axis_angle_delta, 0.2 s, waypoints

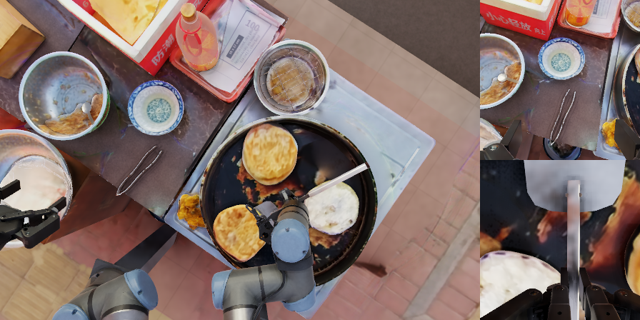R 486 -217 81, 18 -16 -97, 62 78 -1, 12. L 375 309 427, 47 -2 -88, 0 -100 2, 88. Camera 557 -31 953, -1 2 -100, 33 -94 -2

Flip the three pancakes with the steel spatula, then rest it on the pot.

right position: 0.0 0.0 0.1; rotation: 0.64 0.76 -0.01 10.9; gripper: 0.0
